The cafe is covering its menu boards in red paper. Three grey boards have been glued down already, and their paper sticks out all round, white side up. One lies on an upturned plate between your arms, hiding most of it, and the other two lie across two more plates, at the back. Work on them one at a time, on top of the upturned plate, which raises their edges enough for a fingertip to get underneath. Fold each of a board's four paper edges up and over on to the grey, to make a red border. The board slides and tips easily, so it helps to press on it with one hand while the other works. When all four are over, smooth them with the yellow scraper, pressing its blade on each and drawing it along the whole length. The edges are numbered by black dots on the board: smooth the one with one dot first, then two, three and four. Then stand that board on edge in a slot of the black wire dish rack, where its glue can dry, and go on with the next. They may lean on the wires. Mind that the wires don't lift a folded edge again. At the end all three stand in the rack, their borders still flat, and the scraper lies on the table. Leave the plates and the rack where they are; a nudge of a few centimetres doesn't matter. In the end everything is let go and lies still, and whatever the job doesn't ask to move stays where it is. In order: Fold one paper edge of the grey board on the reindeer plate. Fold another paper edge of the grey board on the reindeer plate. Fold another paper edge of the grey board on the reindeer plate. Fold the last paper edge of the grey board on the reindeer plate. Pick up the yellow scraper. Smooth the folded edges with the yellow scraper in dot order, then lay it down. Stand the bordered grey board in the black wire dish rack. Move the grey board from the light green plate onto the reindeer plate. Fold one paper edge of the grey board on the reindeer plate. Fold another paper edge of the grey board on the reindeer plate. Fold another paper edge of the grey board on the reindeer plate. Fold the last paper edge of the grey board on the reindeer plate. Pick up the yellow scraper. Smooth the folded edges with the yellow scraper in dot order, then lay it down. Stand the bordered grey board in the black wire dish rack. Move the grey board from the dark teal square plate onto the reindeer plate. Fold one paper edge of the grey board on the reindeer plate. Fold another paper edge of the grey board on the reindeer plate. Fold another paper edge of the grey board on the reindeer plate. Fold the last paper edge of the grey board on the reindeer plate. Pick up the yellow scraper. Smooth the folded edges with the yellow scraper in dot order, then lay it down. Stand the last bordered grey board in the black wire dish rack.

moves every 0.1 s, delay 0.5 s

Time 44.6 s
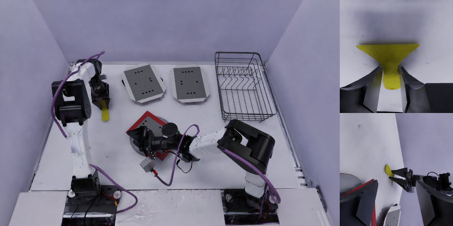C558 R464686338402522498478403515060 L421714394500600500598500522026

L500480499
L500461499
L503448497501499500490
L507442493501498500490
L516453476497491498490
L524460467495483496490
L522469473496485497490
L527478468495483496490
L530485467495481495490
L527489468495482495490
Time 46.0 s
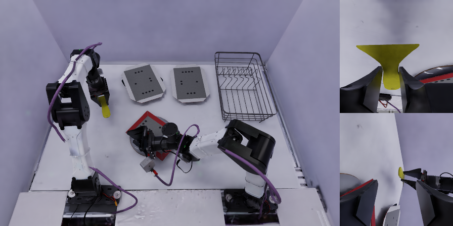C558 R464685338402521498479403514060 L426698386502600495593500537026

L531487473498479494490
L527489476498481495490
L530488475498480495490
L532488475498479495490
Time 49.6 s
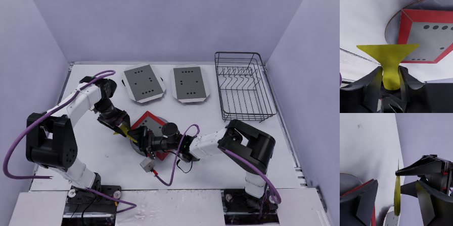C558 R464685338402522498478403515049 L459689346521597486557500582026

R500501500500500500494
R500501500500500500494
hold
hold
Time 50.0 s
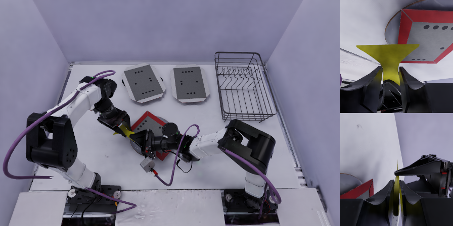C558 R464685338402521498479403514007 L459689346521597486557500582026

hold
hold
L499500500500500500540
L499500500500500500540
L499500500499500500540
L499500500500500500513
L499500500500500500509
L500500500499500500505
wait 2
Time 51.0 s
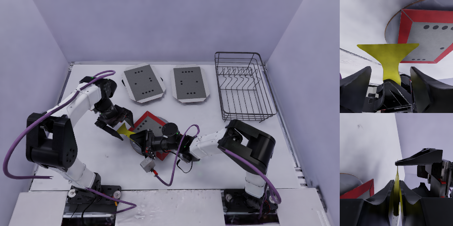C558 R464685338402522498478403515007 L459689346521597486557500582065

hold
L495486503
L491472506
L490468509
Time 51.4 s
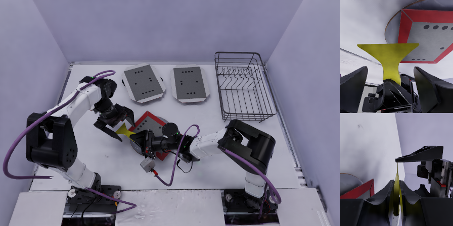C558 R464685338402522498478403515007 L459689346521597486557500582074

R509499512498502496494 L491473508
R518498524495504493494 L493483502498500500500
R527497534493506489494 L494487501
R521489528495504493494 L495491502
R519482524495502494494 L503499504501495501500
R519483521494501493494 L511508504502490501500
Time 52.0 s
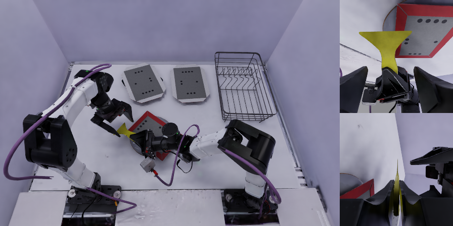C558 R464686338402522498478404515007 L457680349522597489556497583074

R525485525492502490494 L518514505503486501500
R521485521495502493494 L515512506504488501500
R520484521493502493494 L522512511505486500500
R520486519491501493494 L528514515506484500500
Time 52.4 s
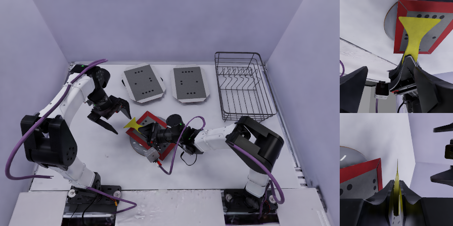C558 R471687348405531505471407523007 L456677349522597487555499583074

R523484525490502493494 L535519515505482500500
R523482530488503492494 L540520517506481500500
R520485527486502491494 L541520521507478499500
R513489519485500491494 L538519523508478498500
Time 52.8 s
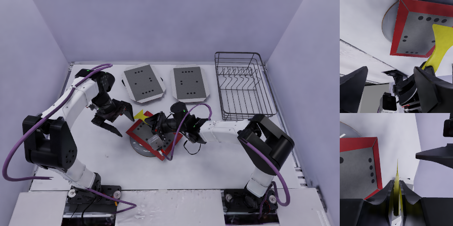C558 R479684358408539509465411531007 L460681348522597488547500588074

R508500512480499488494 L534523523507480498500
R506513507475499484494 L530527523507481499500
R503524500476499485494 L521532521506486500500
R503528494478499487494 L513537517504490500500
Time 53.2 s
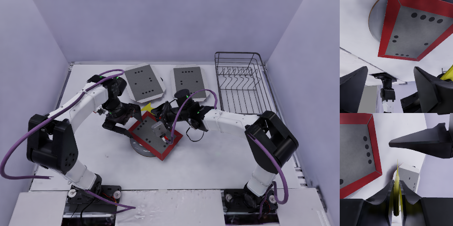C558 R484680368412545511462416539007 L470686349522597491537500593074

R506540488483499490494 L505535515502493501500
R505544489488499493494 L503530513500495502500
R503531492492499497494 L502525512499497503500
R503521493494499499494 L501524510498497504500
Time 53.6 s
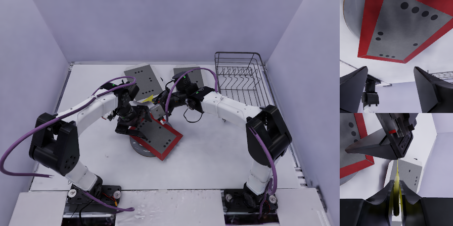C558 R484675378417555507456426551007 L481693352524597499522496598074

R501510496496499500494 L499524508497498505500
R500505497497499501494 L497523506497498505500
R500505496497499500494 L492520504498498507500
R500505496497499500494 L488519501499498509500
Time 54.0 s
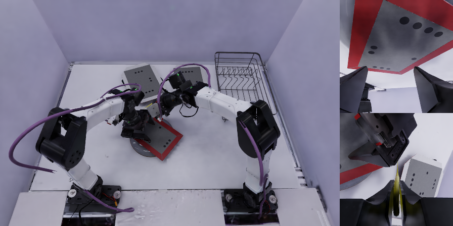C558 R486686376422563501450437559007 L482702353522597497518499598074

R500505496497499500494 L484521498498499511500
R500505496497499500494 L484521498498499511500
R500504496497499500494 L481524496498498512500
R501503497 L479525494497499513500
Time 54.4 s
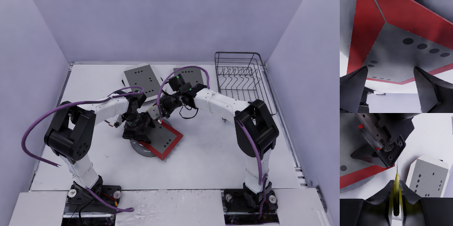C558 R486687376422563501449437559007 L482707353521598493518503598074

R501501497 L477527493497499515500
R501501498 L475529492496499516500
R502501499 L473530490496499517500
R502501499 L470532490496499518500
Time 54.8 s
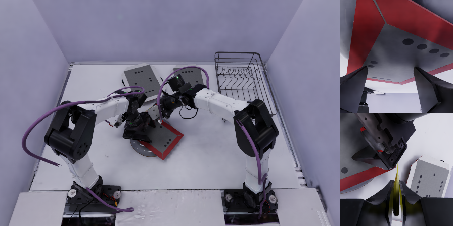C558 R485688375422563499449438560007 L482707353521598493518503598074

L470532489495499518500
L470532489495499518500
L470532489495499518500
L471532489495499518500
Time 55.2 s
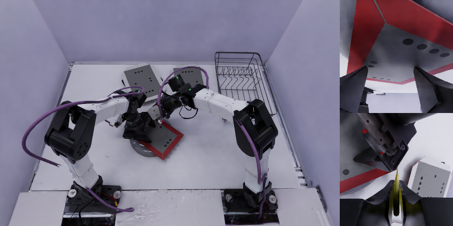C558 R485688375422563498449438560007 L482707353521598493518503598074

L471532489495499518500
L471532489495499518500
L471532489495499518500
L471532489495499518500
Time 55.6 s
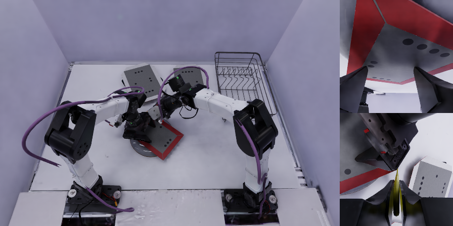C558 R486689374423563498449439561007 L482707353521598493518503598074

L471532489495499518500
R502505502 L467535484495500519500
R504511503499500499494 L464537478494500520500
R507516500497501498494 L464537478494500520500
R507518498496501496494 L464536479494500520500
R511525493493502494494 L463535482494500521500
R515531488491503491494 L462535484494499522500
R524530482491503491494 L462535484494499522500
R531530475491503490494 L462535484494499522500
R541528468491503490494 L462535484494499522500
R548527461489503489494 L463535483494499522500
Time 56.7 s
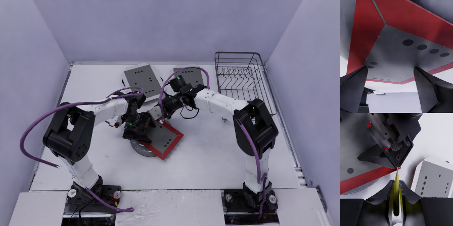C558 R487690374422563497449440562007 L482707353522597495518501598074

R551527458488504488494 L463535483494499522500
R550526457488503489494 L463535483494499522500
R549525457488503489494 L462535484494499522500
R549525456488503489494 L462535484494499522500
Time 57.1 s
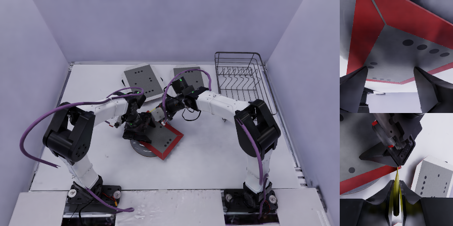C558 R489690373421561498450437560007 L482707353522598495518501598074

R549525455488502489494 L462535484494499522500
R549524454488502490494 L463535483494499522500
R548524454487502490494 L463535484494499522500
R548524453487501490494 L463535484494499522500
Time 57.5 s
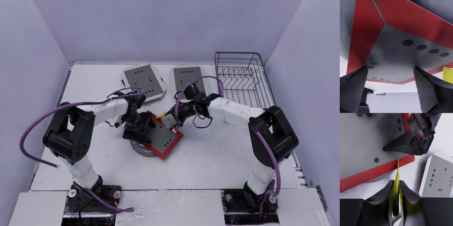C558 R501691365421561499450437560007 L482707353522598495518501598074

R547523453487501490494 L462535484494499522500
R547523452487501490494 L462535484494499522500
R547522451487501490494 L462535484494499522500
R547522451487501490494 L463535484494499522500
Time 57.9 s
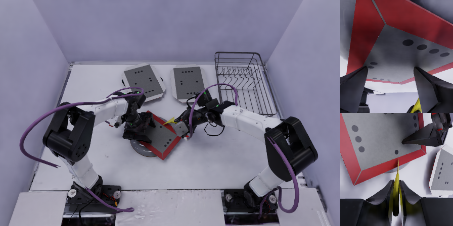C558 R512691358421562500451438561007 L482707353522598495518501598074

R538516459490499493494 L463535482493499522500
R529511467494498495494 L464535481493499522500
R518505475495497496494 L473526486494499516500
R511498481497497498494 L482517490495499511500
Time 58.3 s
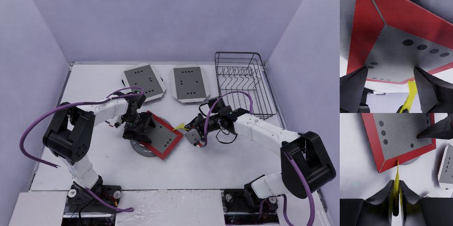C558 R522691350422562501451438562007 L482707353521598495518501598074

R506491487499497499494 L491508496496499506500
R503482495503496502494 L500499500497499501500
R500468497504496502494 L500480500497499501500
R498455500504497502494 L500461500497499501500
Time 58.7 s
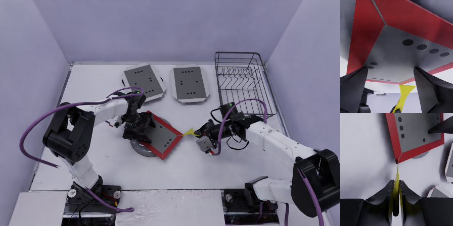C558 R530691345422563501451439562007 L482708353521598495518501598074

R495457501504497502494 L500461502500501502500
R495468499503497502494 L499467501501502502500
R496485494 L497478498501503502500
R495491494 L496484499502504503500
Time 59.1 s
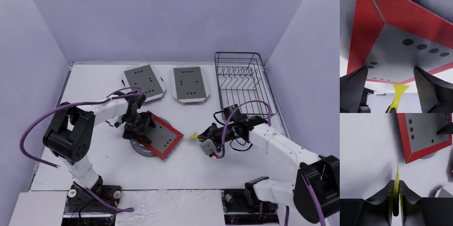C558 R534690340424565497449443564007 L482707352520598494518503598074

R494489497502498501494 L497485502503505503500
R493487499503498502494 L498484504505506502500
R493487499503498502494 L499486504505505502500
R494487500503498502494 L499490503504504501500
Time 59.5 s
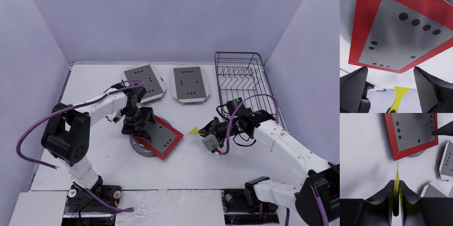C558 R533681341423564499449441563007 L482698353520598492518504598074

R494488500503498502494 L500492503504503501500
R494488501503498502494 L500492504504502501500
R494488501503498502494 L500492505505502500500
R494488501503498502494 L501492505505502500500
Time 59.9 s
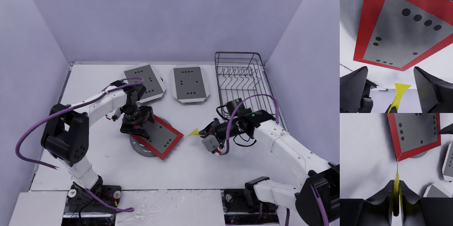C558 R533681341423564498449441563007 L481696353518598491520505598074

R495489501503498502494 L501492505504502500500
R496491500 L501494504503501500500
R498496499 L500497503
L499501500
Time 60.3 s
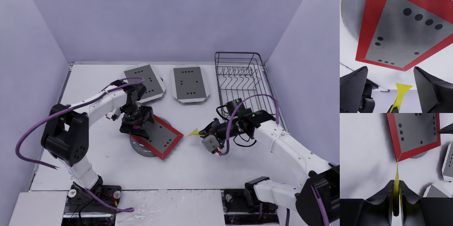C558 R533681340423564498449441563007 L481695352516598491522505597074

hold
hold
hold
hold
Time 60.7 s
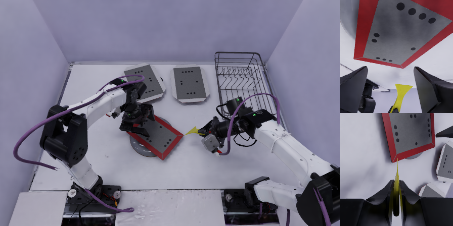C558 R532678341422563499449438560007 L482693354517598494523501597074

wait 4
R489500497503505500494 L500500500503507503500
R477499494507510502494 L500499502506514506500
R467498489510512503494 L500498503508518509500
R466496492512516503494 L501497505509519510500
R468494502511518503494 L499499506508517510500
R468495504510517503494 L497502506507516510500
R468496504508515503494 L497504506507515510500
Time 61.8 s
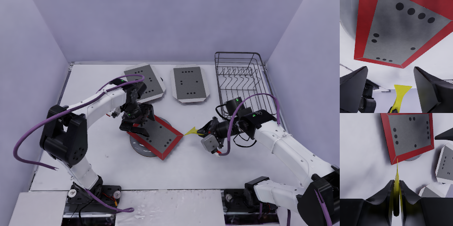C558 R528678338421562498450437559007 L481693353515599495527501596074

R467495501508513504494 L498504507507516510500
R476496505507512504494 L499504506505512508500
R475500505506510504494 L499507507504511506500
R471501504506509504494 L499512507504509505500
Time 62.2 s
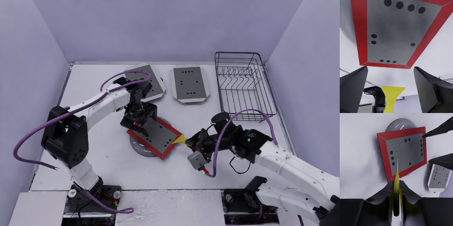C558 R517677328420560504452432555007 L482691354508600502542495591074

R464504499506506504494 L500515507504510505500
R470501500506505504494 L501515506503508505500
R468497505507506507494 L501522505502505504500
R464495508507506509494 L500529504501503503500
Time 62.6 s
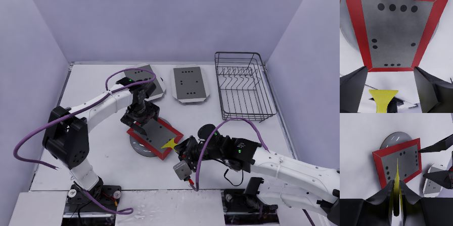C558 R507676322419558508455429554007 L482690354502600508555492583074

R455497505507505509494 L499535503500501503500
R462494506506504509494 L500530504
R459489511507505511494 L502525506500501502500
R455485515508506513494 L503521506499501502500
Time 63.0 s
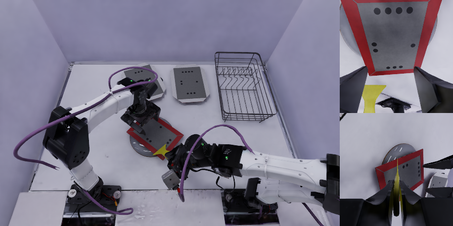C558 R499681317420560506451430552007 L482691355500599511561491579074

R447490515509505512494 L502522505498501503500
R458490513508505511494 L500520503498501503500
R460488521508506511494 L500520503497500503500
R459485529510508513494 L500520503497500503500
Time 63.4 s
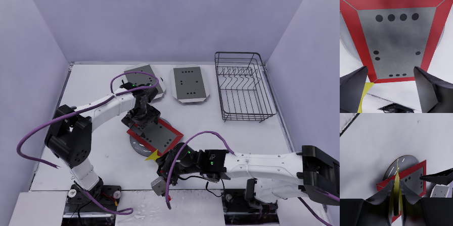C558 R489687314420560505450430551007 L481697355498599511562493578074

R452485534511509513494 L500522503496500504500
R457486542513511512494 L501523503496500504500
R464483550514513511494 L501521504497500504500
R469476555515514512494 L502518505498500503500
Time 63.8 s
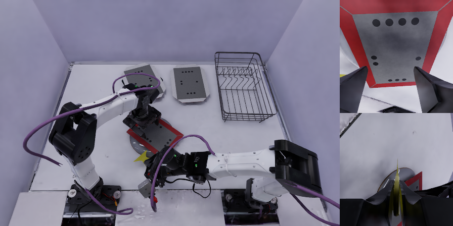C558 R479690313419559505450428548007 L481700355497600509562495578074

R478474548514513511494 L502514506
R486480547513513510494 L499515504499500503500
R491486543512512509494 L495517502499500505500
R491490543512512508494 L493520500498501506500
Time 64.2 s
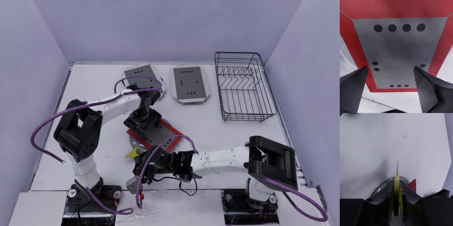C558 R468693318417555510455424547007 L481704354494600504562500578074

R493488538510511507494 L493520500498500506500
R495489530509509507494 L491522498498500507500
R495488523508507508494 L489524497497501508500
R496491521507507508494 L487526496497500509500
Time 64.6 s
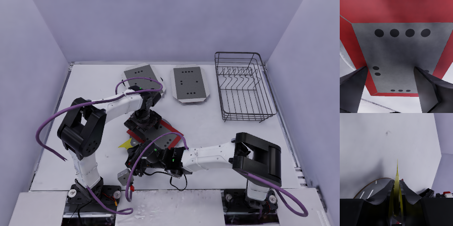C558 R461691327416550519462419544007 L480707354492600502562503578074

R498495521507507507494 L486527495496500509500
R499497520506507506494 L485529494496500510500
R501498520506507505494 L484530494496501510500
R502500520506507505494 L483532493496501511500
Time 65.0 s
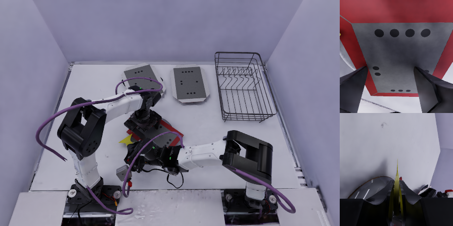C558 R460694332416549524464417542007 L480707354492600502563503578074

R503500519506507505494 L482532492495501511500
R504498519506507504494 L482532492495500511500
R505497518505507503494 L482532492495500511500
R506497518505507503494 L482532492495500511500
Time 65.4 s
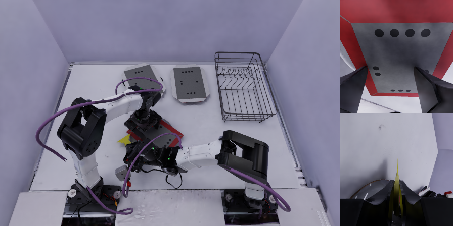C558 R459695332415547524465416542007 L480707354492600502563503578074

R506497518505507503494 L482532492495500511500
R506497518505507503494 L482532492495500511500
R506497516504506503494 L482532492495500511500
R504497511503505502494 L482532492495500511500
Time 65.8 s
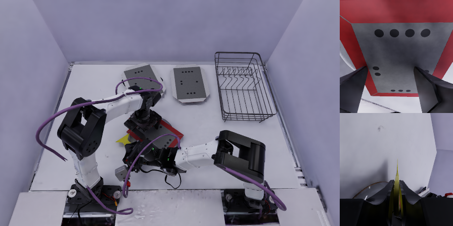C558 R458696332414546524466415541007 L480707354492600502563503578074

R501496505502503502494 L482532492495500511500
R499496501 L482532492495500511500
R499498499 L482532492495500511500
R499500498 L482532492495500511500
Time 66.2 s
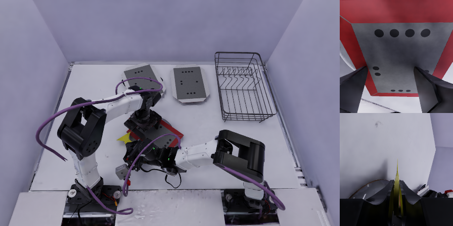C558 R459696335415545528468414541007 L480707354492600502563503578074

R499502497 L482532492495501511500
R499502497 L482532492495500511500
R499502497 L482532492495500511500
R499501497 L482532492495500511500
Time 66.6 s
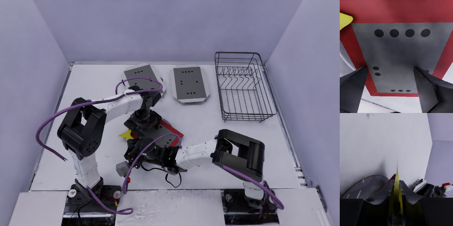C558 R459695338415542532472413540007 L480707354492600502563503578074

R500501498 L482532492495501511500
L482532492495500511500
L491516496498500506500
L500500500500500500500
L503486504
L506472508502500499500
L512473515506500497500
L516483519510501494500
L510499512506501497500
L508509509503501499500
L505516507500500501500
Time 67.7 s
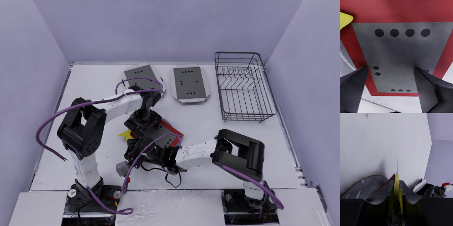C558 R459695338415542533472413540007 L481704355493600502563503578074

L503521505498500503500
L502527504496500504500
L502528504496500505500
L499526502497500505500
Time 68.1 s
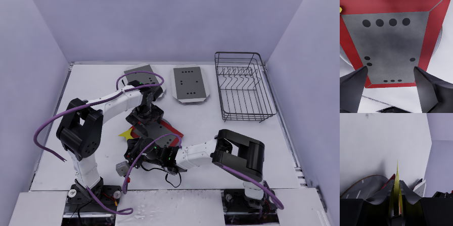C558 R459695338415542533472413540007 L484701358496600507563497577074

L496523501498500506500
L493522500498500506500
L493522499498500506500
L491525498497500507500
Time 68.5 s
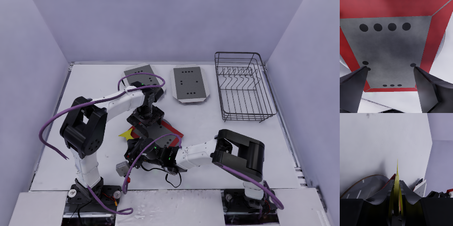C558 R459695338415542532472413540007 L483706357493600503563502577074

L490527497497500508500
L488529496496500509500
L486531495496500510500
L484533493495500511500
L483535492495501512500
L483535492495501512500
L483535492495501512500
L483535492495500511500
L483535492495500512500
L483535492495501511500
L483535492495500512500
L483535492495500511500
L483535492495500511500
L483535492495500512500
R500506501 L478539487494501513500
R501512502499501499494 L472543481493501514500
R504519500498501496494 L472543482493501514500
R505525498497501494494 L474541483493501513500
R509530495495501492494 L473541486493500515500
R513537493493501490494 L470541487493500516500
R522536487493501490494 L471540488493500516500
